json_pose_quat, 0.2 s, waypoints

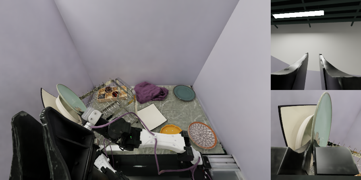R 121 320 487, 38 86 35, 85 -47 22, 6. L -54 190 771, 14 14 98, 15 -98 12, 28. Camera -101 72 880, 67 2 -74, 0 -100 -3
{"right": {"position": [0.121, 0.320, 0.487], "rotation": [0.362, -0.437, -0.366, -0.738], "gripper": 0.006}, "left": {"position": [-0.054, 0.190, 0.771], "rotation": [0.068, -0.073, -0.067, -0.993], "gripper": 0.028}}

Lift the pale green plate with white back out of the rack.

{"right": {"position": [0.110, 0.308, 0.526], "rotation": [0.402, -0.384, -0.347, -0.755], "gripper": 0.000}}
